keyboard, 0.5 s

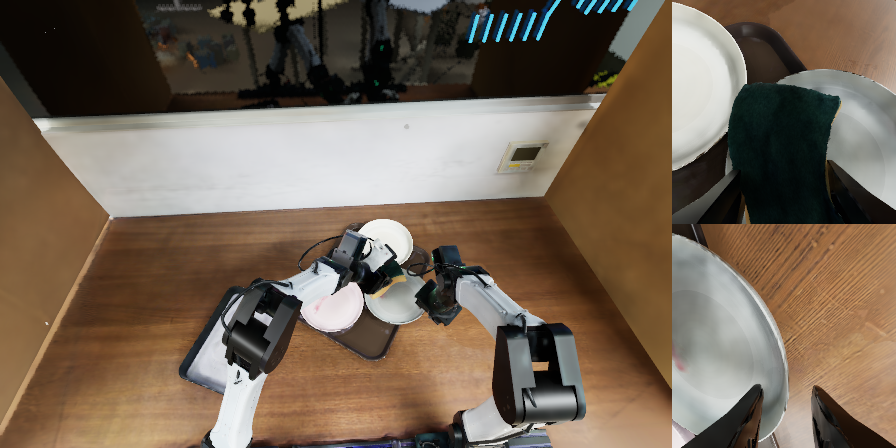R 235 822 392, -10 98 19, 69 20 -70, 30. L 128 808 489, 69 66 29, 49 -13 -86, 47. Camera 889, -1 76 65, 100 1 0

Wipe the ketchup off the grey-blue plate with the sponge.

R> a2 f11 w4 L> r1 w1 x42
